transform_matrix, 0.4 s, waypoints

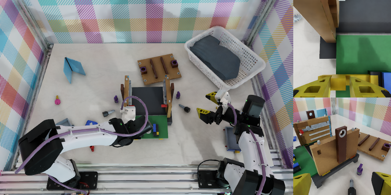R 259 -227 190, 59 78 -21, 80 -60 1, 69. L 211 75 69, 55 0 -83, 0 -100 0, 21. Camera -159 -6 967, 50 1 -87, -1 -100 -1
right matrix: 0.118 0.800 0.588 0.259 0.180 -0.600 0.780 -0.227 0.977 0.014 -0.214 0.190; gripper: 0.069
left matrix: 0.833 0.004 0.553 0.211 0.005 -1.000 -0.001 0.075 0.553 0.004 -0.833 0.069; gripper: 0.021

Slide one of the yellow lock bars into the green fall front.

right matrix: 0.117 0.801 0.588 0.259 0.180 -0.599 0.780 -0.227 0.977 0.014 -0.214 0.190
left matrix: 0.822 0.017 0.570 0.212 0.019 -1.000 0.002 0.052 0.570 0.009 -0.822 0.072; gripper: 0.020
